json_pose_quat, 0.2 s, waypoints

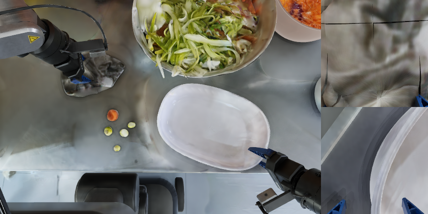R 152 -465 37, 37 40 -84, 62 56 55, 53. L 419 61 27, 2 -19 -98, -96 -28 3, 67. Camera 159 -200 706, 20 2 -98, 1 -100 -2
{"right": {"position": [0.152, -0.465, 0.037], "rotation": [0.096, 0.380, 0.879, 0.270], "gripper": 0.053}, "left": {"position": [0.419, 0.061, 0.027], "rotation": [0.068, 0.796, -0.598, 0.065], "gripper": 0.067}}

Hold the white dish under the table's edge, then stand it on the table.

{"right": {"position": [0.154, -0.463, 0.034], "rotation": [0.095, 0.377, 0.881, 0.271], "gripper": 0.013}, "left": {"rotation": [0.068, 0.796, -0.597, 0.066], "gripper": 0.063}}
